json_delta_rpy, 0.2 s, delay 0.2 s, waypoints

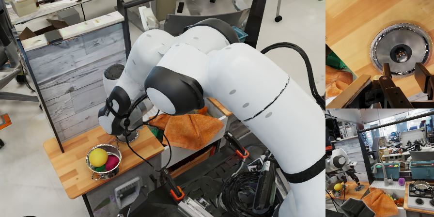R 666 127 59, 16 -11 -98, 51 86 -1, 38. Camera -83 422 992, 59 -36 -72, -52 -85 0

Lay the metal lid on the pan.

{"arm": {"position": {"x": 11.4, "y": 2.5, "z": -24.7}, "rotation": {"roll": -0.2, "pitch": -1.8, "yaw": 0.4}}}
